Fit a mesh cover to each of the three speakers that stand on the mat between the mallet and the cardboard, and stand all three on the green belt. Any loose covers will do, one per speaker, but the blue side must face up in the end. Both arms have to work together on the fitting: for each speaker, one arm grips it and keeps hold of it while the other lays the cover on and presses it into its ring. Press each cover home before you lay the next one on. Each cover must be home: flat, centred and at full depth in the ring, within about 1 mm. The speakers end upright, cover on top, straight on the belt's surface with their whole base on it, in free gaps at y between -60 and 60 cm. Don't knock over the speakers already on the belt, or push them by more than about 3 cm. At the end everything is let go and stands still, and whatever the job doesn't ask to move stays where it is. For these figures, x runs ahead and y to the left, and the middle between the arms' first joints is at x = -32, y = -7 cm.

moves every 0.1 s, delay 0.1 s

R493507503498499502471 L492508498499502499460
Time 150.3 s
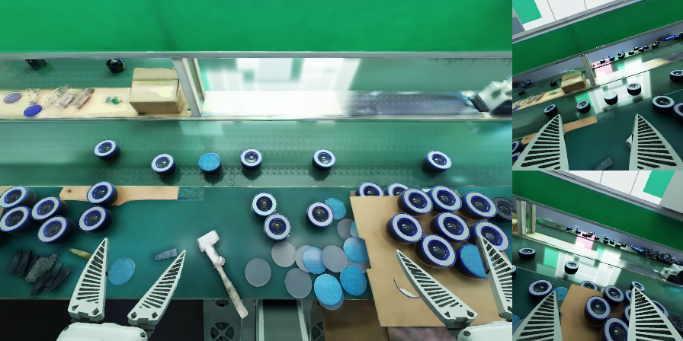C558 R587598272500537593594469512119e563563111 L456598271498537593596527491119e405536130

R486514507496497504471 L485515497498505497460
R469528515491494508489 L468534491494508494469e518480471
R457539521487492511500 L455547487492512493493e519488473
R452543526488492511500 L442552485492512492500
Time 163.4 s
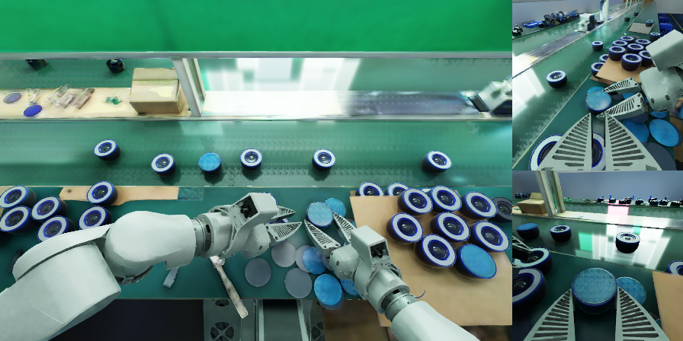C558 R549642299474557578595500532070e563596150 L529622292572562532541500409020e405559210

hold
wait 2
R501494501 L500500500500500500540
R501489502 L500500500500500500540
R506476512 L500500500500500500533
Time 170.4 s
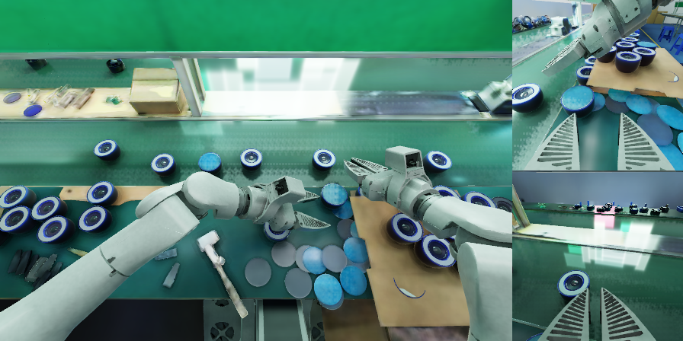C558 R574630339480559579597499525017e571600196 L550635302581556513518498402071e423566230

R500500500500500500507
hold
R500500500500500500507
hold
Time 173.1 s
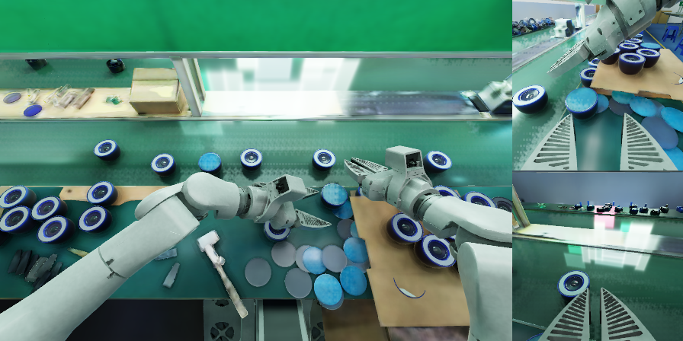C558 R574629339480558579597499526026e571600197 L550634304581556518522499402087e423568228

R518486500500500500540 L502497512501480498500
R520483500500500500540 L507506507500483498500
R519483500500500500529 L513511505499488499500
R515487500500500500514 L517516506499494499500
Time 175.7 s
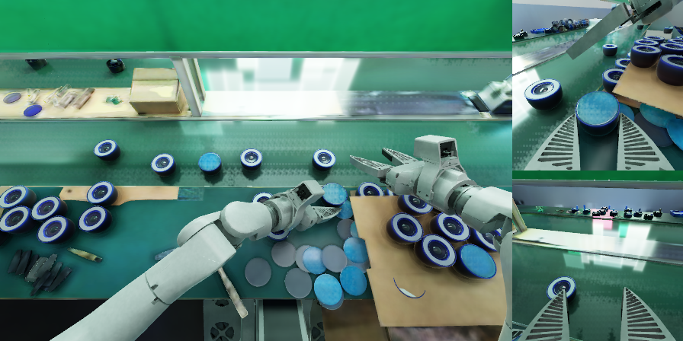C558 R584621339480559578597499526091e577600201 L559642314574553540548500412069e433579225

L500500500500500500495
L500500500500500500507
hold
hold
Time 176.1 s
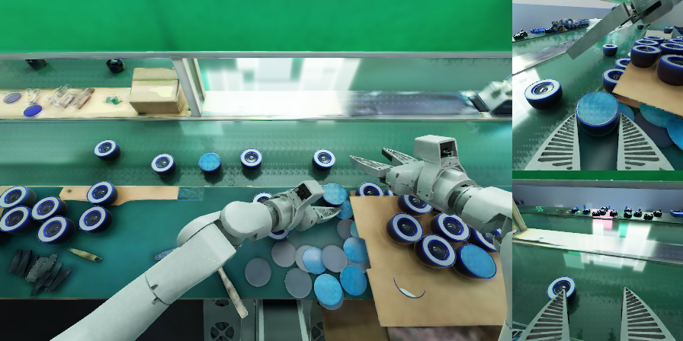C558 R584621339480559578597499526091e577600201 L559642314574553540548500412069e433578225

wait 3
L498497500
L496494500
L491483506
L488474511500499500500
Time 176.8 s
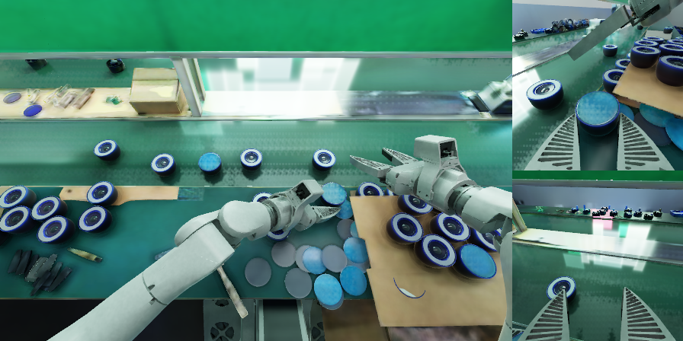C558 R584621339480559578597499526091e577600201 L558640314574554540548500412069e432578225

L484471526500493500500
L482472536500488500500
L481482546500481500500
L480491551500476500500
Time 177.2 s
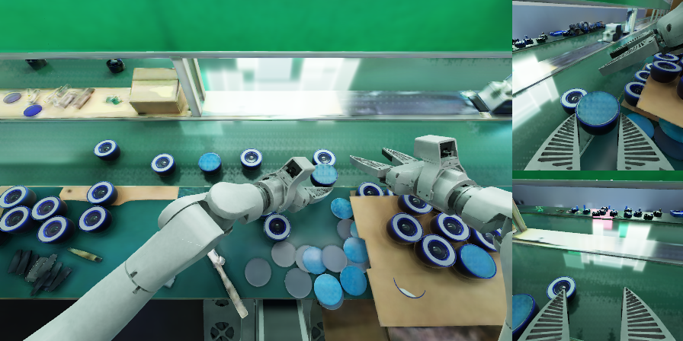C558 R584621339480559578597499526091e577600201 L551631324570554547556500417069e430576227

L481499549499474499500
L482501549499473499500
L484507548499474499500
L485512547500475499500
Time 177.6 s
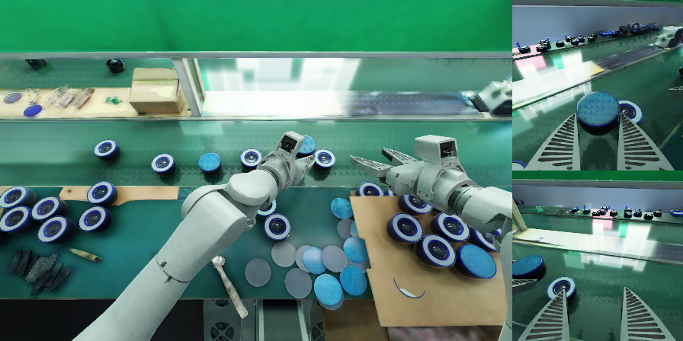C558 R584621339480559578597499526091e577600201 L539629350542554573586501449069e444582228

L488519541500480499500
L493524533500486498500
L495522521501492499500
L498517512501496499500e515500501
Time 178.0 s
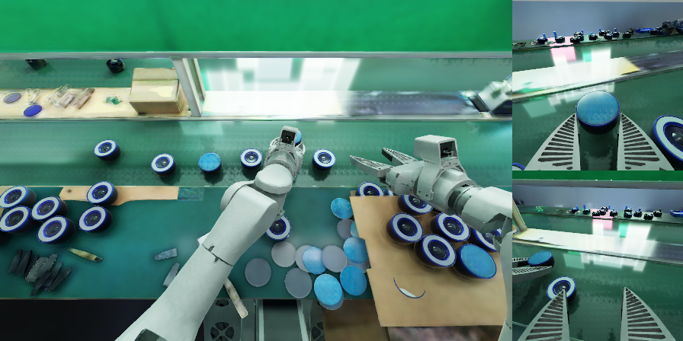C558 R584621339480559578597499526091e577600201 L533639364523554581596500473069e459583231

L500510505
L504507500
L503504500
L502502500
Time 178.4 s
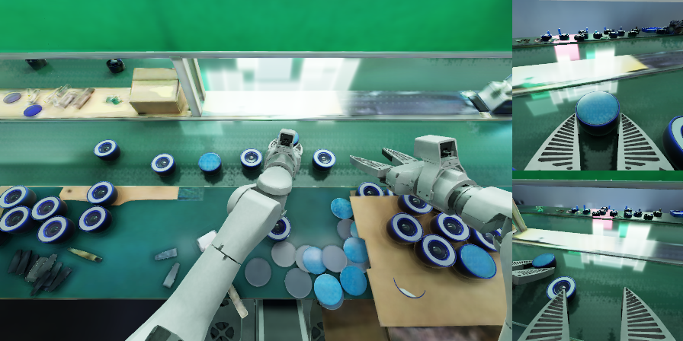C558 R584621339480559578597499526091e577600201 L532643367521554582597500475069e462583231

hold
hold
hold
hold
hold
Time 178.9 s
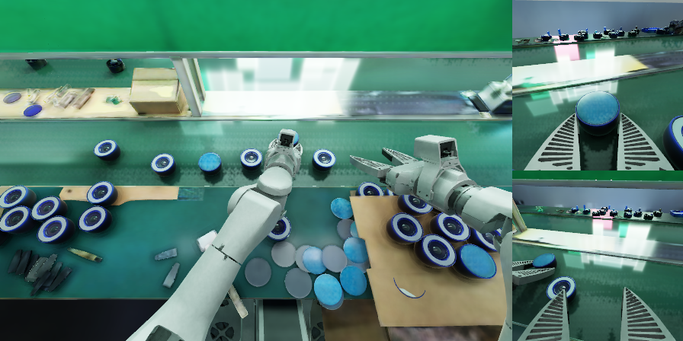C558 R584621339480559578597499526091e577600201 L532644367521554582597500475069e462583231

hold
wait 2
L500500500500500500519
L500500500500500500519
L500500500500500501511
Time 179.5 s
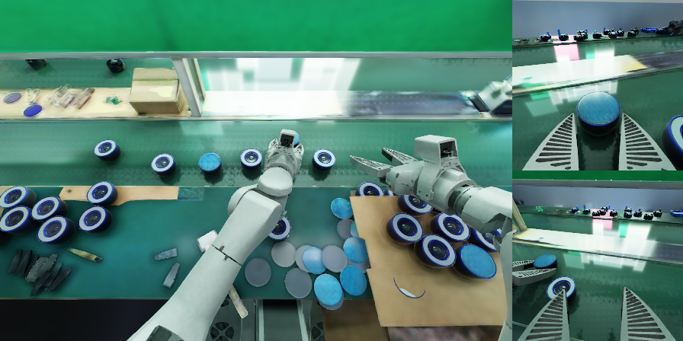C558 R584621339480559578597499526091e577600201 L533644367521554582597500475076e462583231

hold
hold
L498499501
hold
L499498500
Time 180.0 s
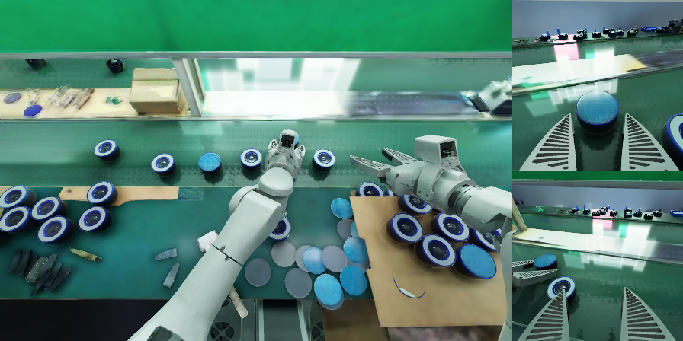C558 R584621339480559578597499526091e577600201 L533644366521554582597500475086e462583231

L499497499
L497490492
L495485484
L495478472
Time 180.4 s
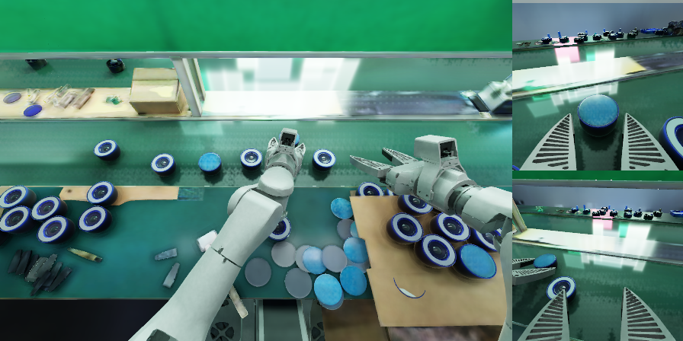C558 R584621339480559578597499526091e577600201 L532640365521553582597501475086e461585229

L495473464499502499500
L505482453500508499500
L514492445500513500500
L525507437499519500500
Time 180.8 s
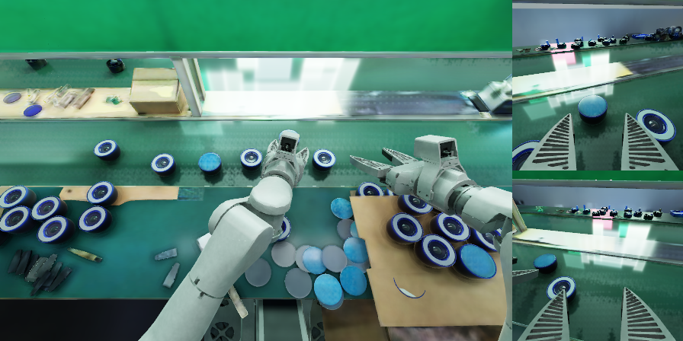C558 R584621339480559578597499526091e577600201 L533629350527552581595500468086e453590220

L531514435500523499500
L532518434500523500500
L531515435501523500500
L530513438501522499500
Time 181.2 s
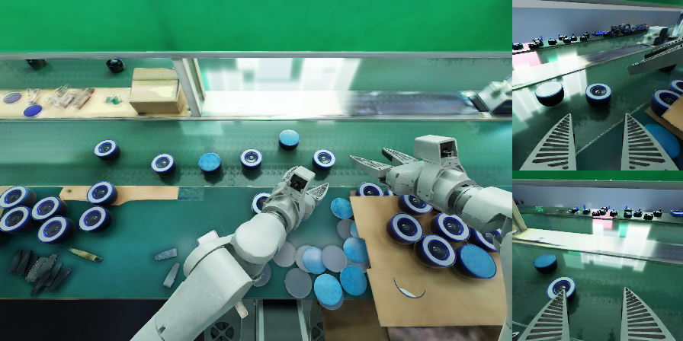C558 R584621339480559578597499526091e577600201 L547634324552552568580500440086e440590212

L527513443501521500500
L519509458501515500500
L511504474501510500500
L506501488501505500500
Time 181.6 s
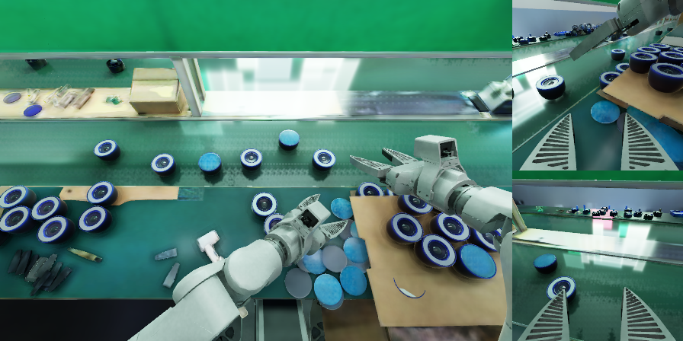C558 R584621339480559578597499526091e577600201 L558638303568551553562500421086e431587210

L502499497
L501498500
hold
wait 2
L501499500500500499482
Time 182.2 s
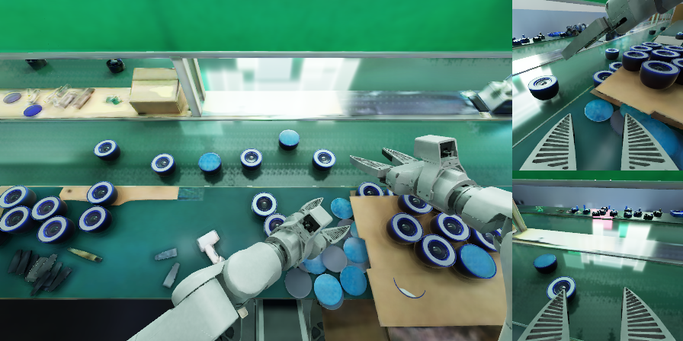C558 R584621339480559578597499526091e577600201 L559639302569551552560500420086e430587210

L502500500500500499482
L505503503499500500493
L510505506
L514505510
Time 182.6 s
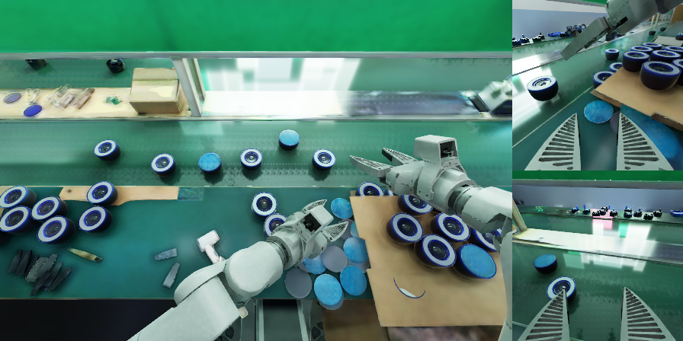C558 R584621339480559578597499526091e577600201 L559639302569551552560500420067e431587210

L516506511
L518505512
L518505513
L514504510
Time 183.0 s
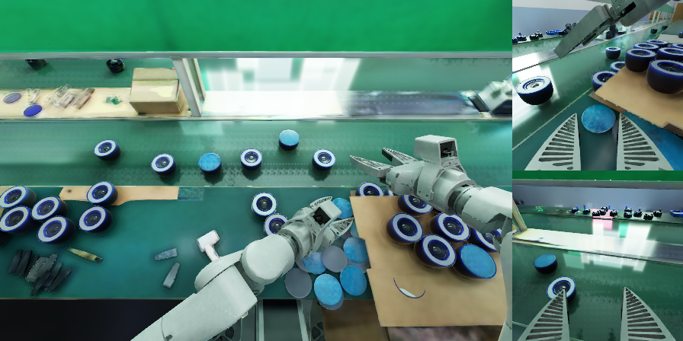C558 R584621339480559578597499526091e577600201 L565642306569551551560500420067e437588215

L510502507
L506502503
L503502501
L501502500
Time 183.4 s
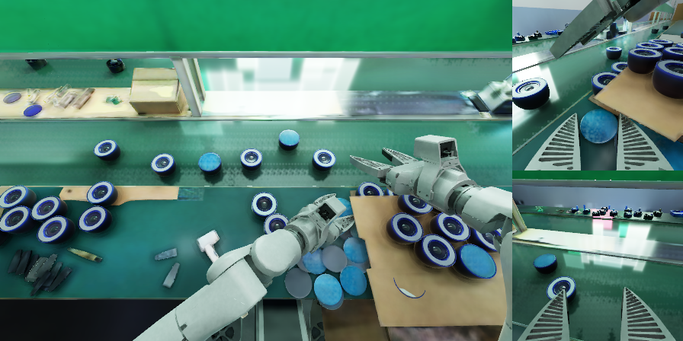C558 R584621339480559578597499526091e577600201 L569644309569551551560500420067e441588217

L501502499
L500502499
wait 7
L500501499500500500495
L500501499500500500495
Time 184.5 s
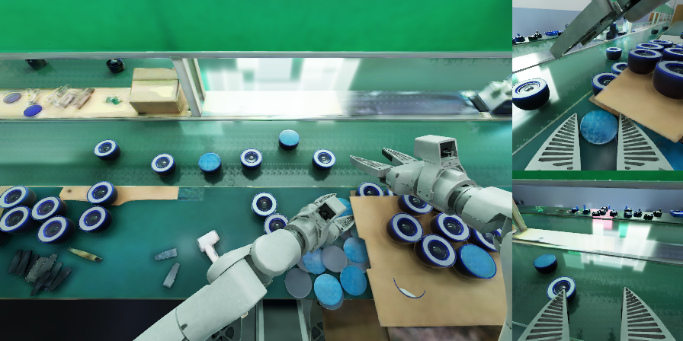C558 R584621339480559578597499526091e577600201 L569644309569550551560500420066e441588217

L500501500500500500493
L499501500500500500493
L499501501500500500493
L499501501500499501493
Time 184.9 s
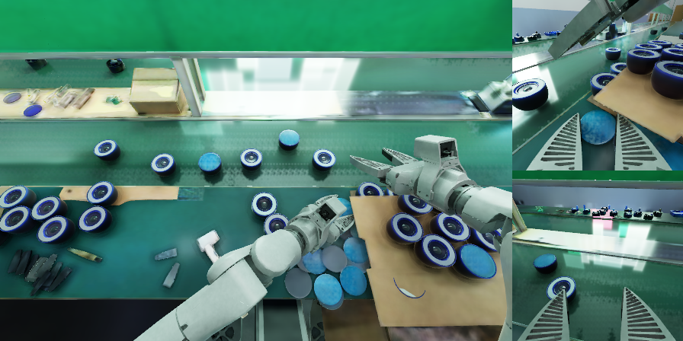C558 R584621339480559578597499526091e577600201 L570644309570550551559500420060e441588217

L499501500500500501495
L499501500500500500507
L497500499
L496499499
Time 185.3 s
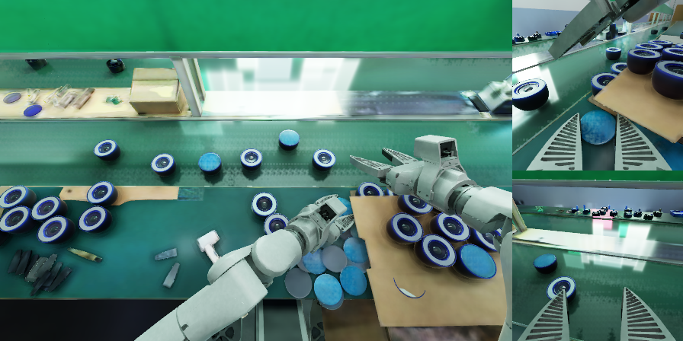C558 R584621339480559578597499526091e577600201 L569644309569550551560500420060e441588217

L489495496
L484491494
R499500500 L479484490
Re492499501 L474479488499500501500
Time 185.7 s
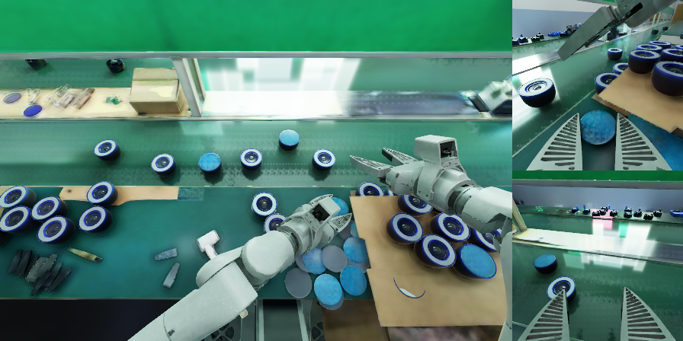C558 R584621339480559578597499526091e577600201 L564641308569550552560500420060e436587215

R490502491500498500500e489502491 L466472482498500502500
R480503483501496501500 L459467479498500502500
R467508467501493501500 L449477473498500503500
R455510455501491501500 L443488469497500504500
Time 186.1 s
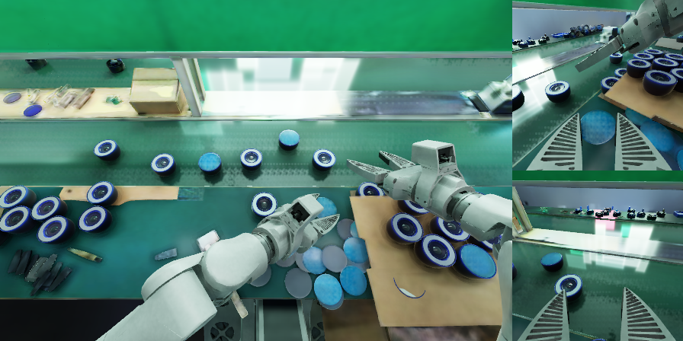C558 R579621334477558578596499529091e574600196 L549628302568552552561500421060e424582208

R449512448501490501500 L440497464496501504500
R448513446501489501500 L438500462497501504500
R448514446501490501500 L438502461497501504500
R449514446501492501500e479490438 L441503459496501504500e467454448
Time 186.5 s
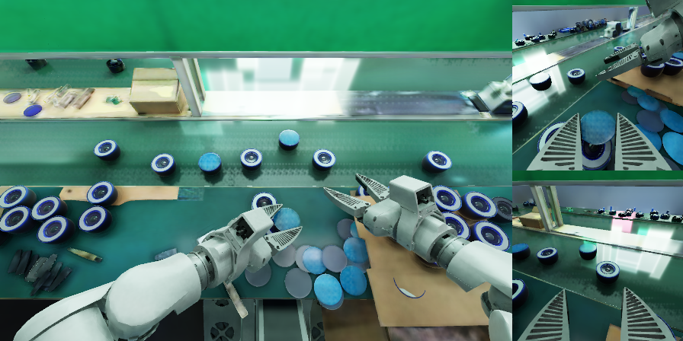C558 R562624318467555576592499540091e570602178 L526624293565557551562501421060e408572194

R450513446501494501500e478484436 L451505462495501503500e477460453
R453513446500495500500 L463508463495501502500
R456513448500495500500 L480507475496501501500
R459513451500496500500 L495508482497501500500
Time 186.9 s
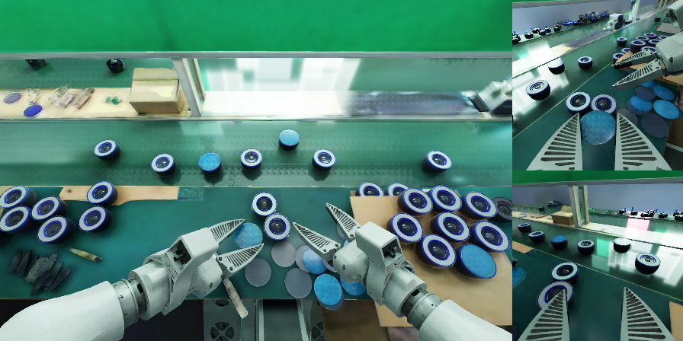C558 R538628294457553573586500550091e563595151 L502623281561562550562502421059e397555175

R470510463500497499500 L500500494
R482508475 L502498497
R492504488 L502497499
R498502495 L503497499
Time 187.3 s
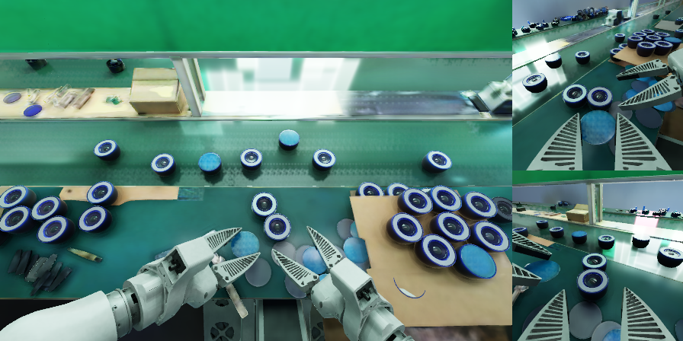C558 R526631281455553572585500553091e561588136 L500625278561563548562500421059e397553173

L503497499
L503497500
L501498500
hold
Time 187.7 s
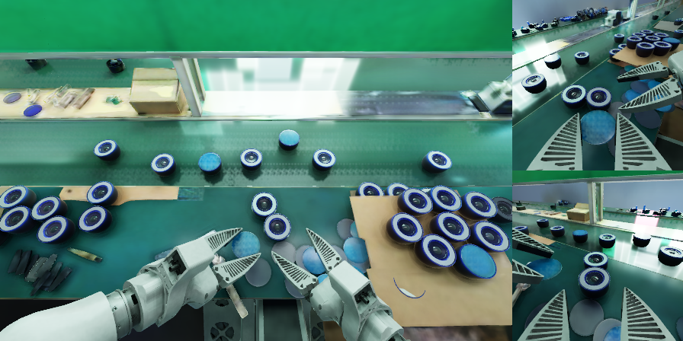C558 R526631281455553572585500553091e561587135 L501624278561562548562500421059e397553173

hold
hold
hold
R497504503
R495507507
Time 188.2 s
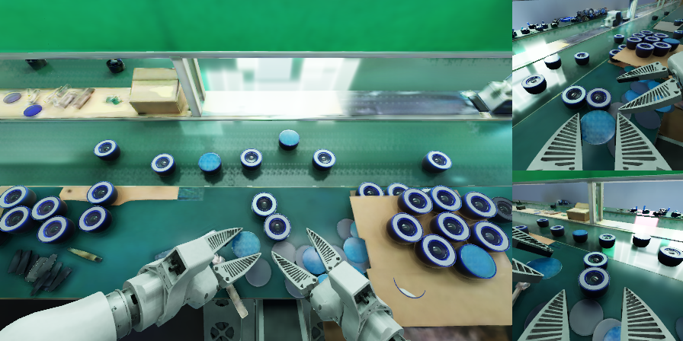C558 R526631281455553572585499553091e561587135 L501624278562562548561501421059e397553172

R491514515
R488518522
R487517521
R488514519
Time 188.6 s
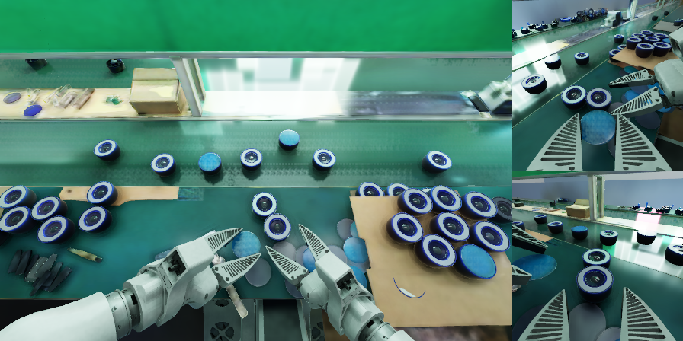C558 R522638286455554572584499554091e559590140 L501624278562562548561500421059e397553172

R492509513e504508513
R496504508e506506509
R500504503
R500504500
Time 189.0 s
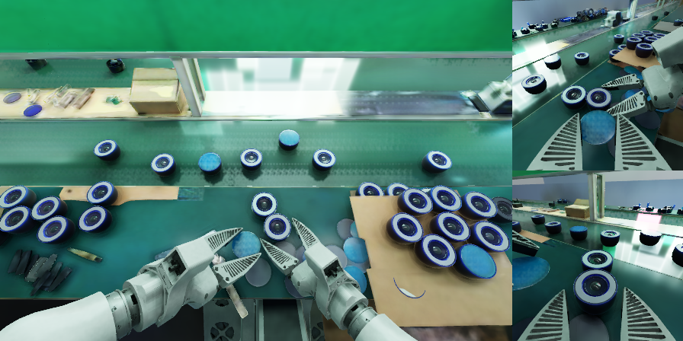C558 R519641291455553572585499553091e559592144 L501624278562562548561500421059e397553172

R501503500
R500502500
R500502500
R500502499
R501502499
hold
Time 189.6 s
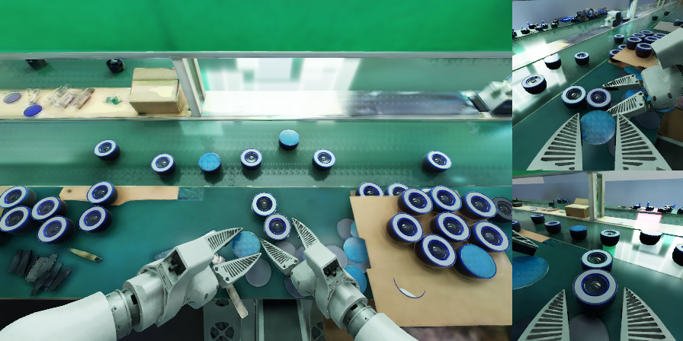C558 R519641291455553572585499553091e559592145 L501624278562562548561500421059e397554173

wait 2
R501501500500500500495 L506500504
R500501500500500500495 L511500508
R501500501500500500493 L521497519
R501499501500500500493 L529496527
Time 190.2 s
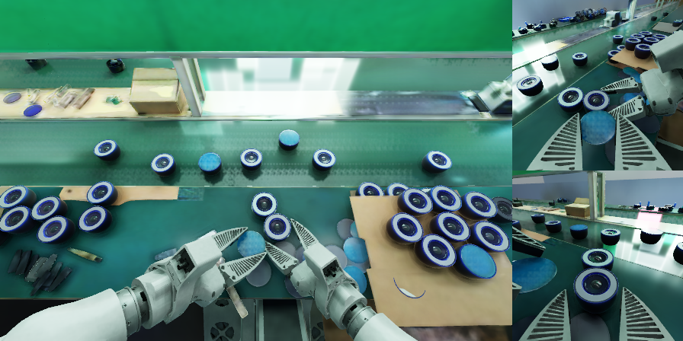C558 R519642291455553572584499554086e559592145 L506625279562562547561499421059e398556177

R501499500500500500493 L530493535
R500500500500499500493 L529494536
R500500500500499500493 L520500528
R499499500500500500493 L512506521
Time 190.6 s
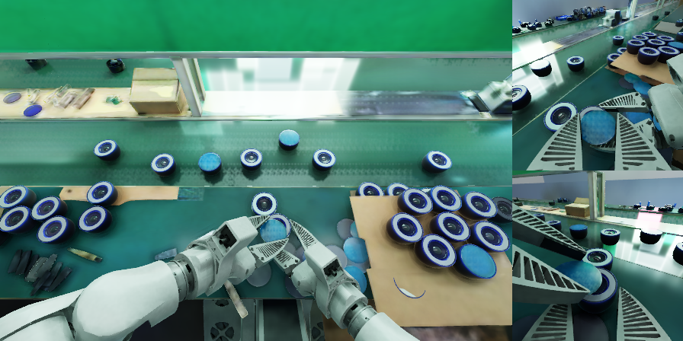C558 R520641291455553572584499554074e560592145 L518626288562563547561499421059e403565192

R499500500500500500493 L505512511
R499500500500500500493e505502501 L502510507
R499500500500500500493e505502501 L500508503
R499500500500500500495 L500504502
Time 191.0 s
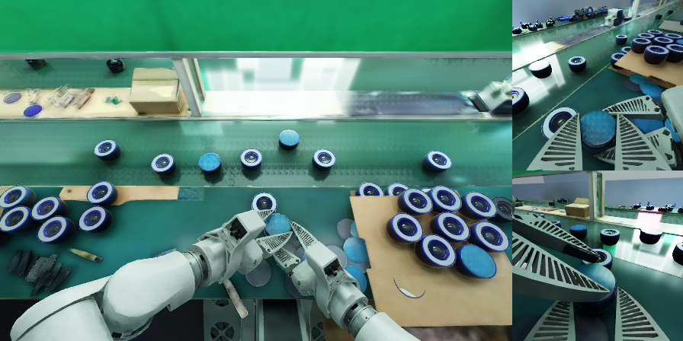C558 R520641291455553572584499554069e560593145 L521630292562562548561500421059e406569196

R499500500500500500495 L499502501
R499500500500500500507
hold
hold
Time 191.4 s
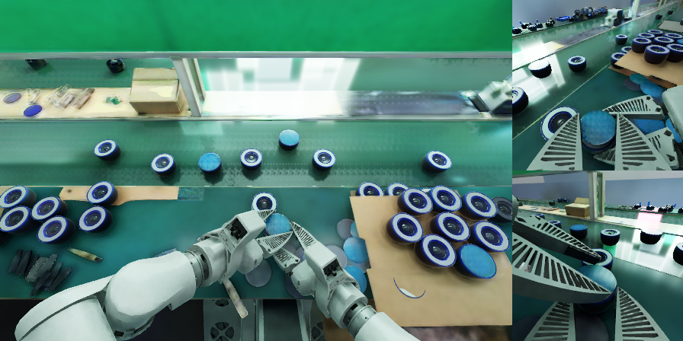C558 R520641291455553572584499554069e561593145 L521631292562562548561500421059e406569196

hold
hold
L500501500500500500514
L500501500500500500509
L499498499
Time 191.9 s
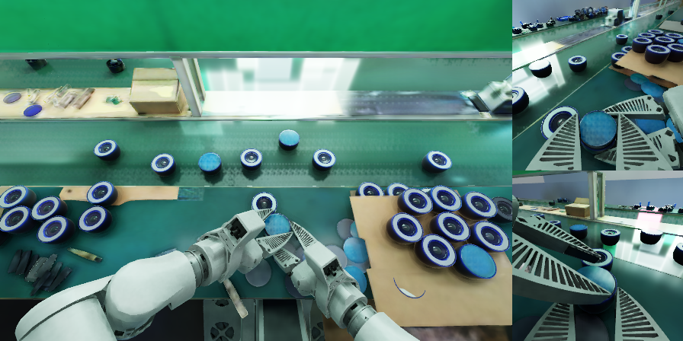C558 R520641291455553572584499554069e561593145 L520631292562562548561500421064e406569196

L497494499
L498493497
L499496495
L499498496
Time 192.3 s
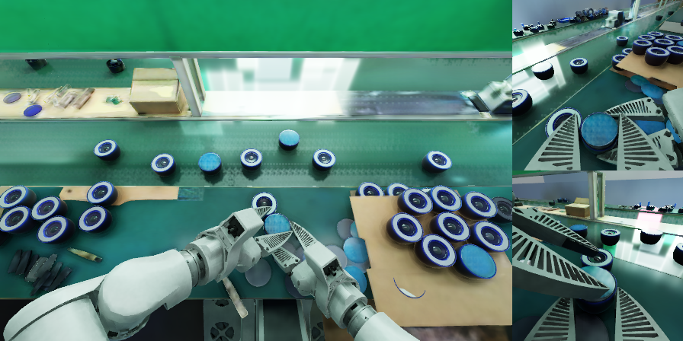C558 R520641291455553572584499554069e561593145 L520629293562562549561501421068e405568195

L499500497
L500501498
L500502498
L500501498
L501501498
hold
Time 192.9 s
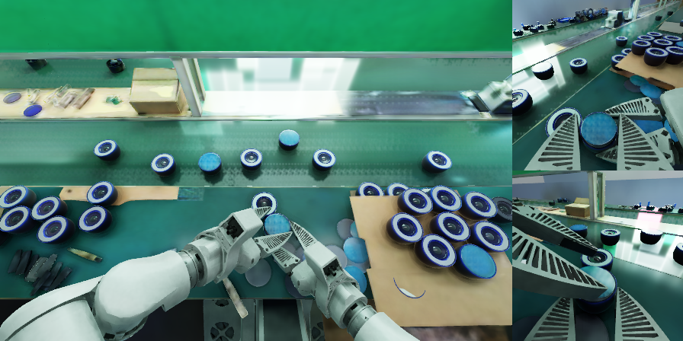C558 R520642291455553572584499554069e561593145 L519628292562562549561501421068e405568195

hold
hold
hold
L500501500500500500460
L500501500500500500460
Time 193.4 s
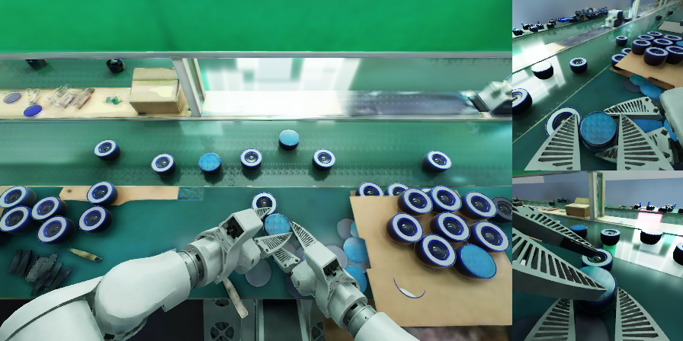C558 R519641291455553572584499554069e561593145 L519628292562562548561501421058e405568195

L500505500500500500474
L500508501
L499511501
L499512501
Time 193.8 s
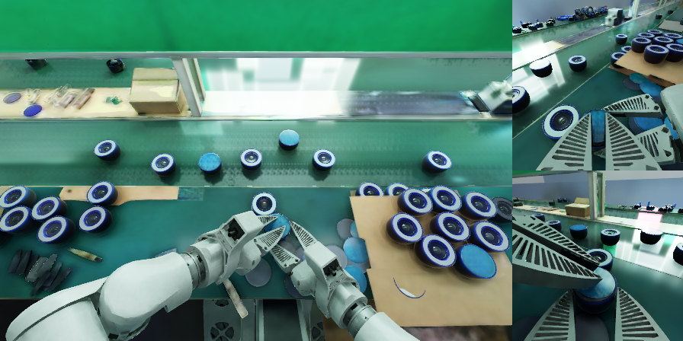C558 R519641291455553572584499554069e561593145 L520631292562562548561500421021e405568195

L498509500
L497506499
L497505499
L497504499
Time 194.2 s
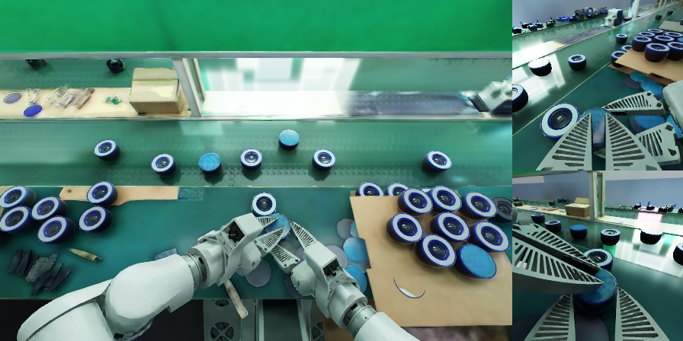C558 R519642291455553572584499554069e561593145 L520633292562561549561500421021e405568194

L495500498
L493496497
L485488489
L478481482
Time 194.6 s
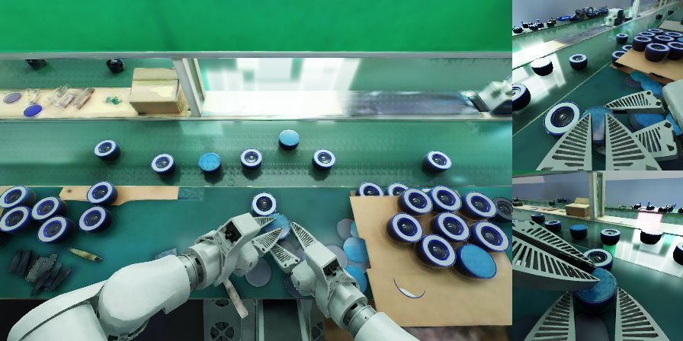C558 R519642291455553572584499554069e561593145 L517631291562562549562501421021e403566192

L471485472
L466489466
L475498468497502500500
L486506471496502500500
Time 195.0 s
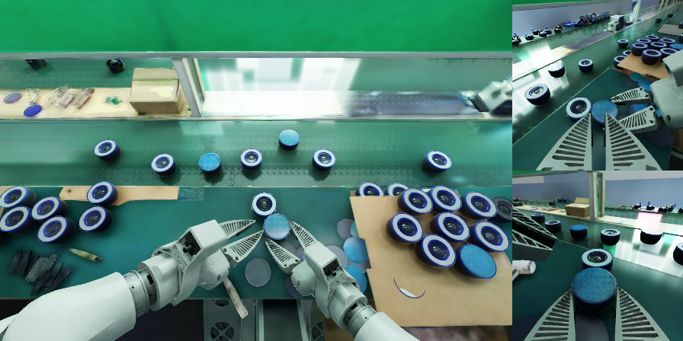C558 R519642291455553572584499554069e561593145 L504621284561561550562502422021e397554180

L494504486
L500504492
hold
hold
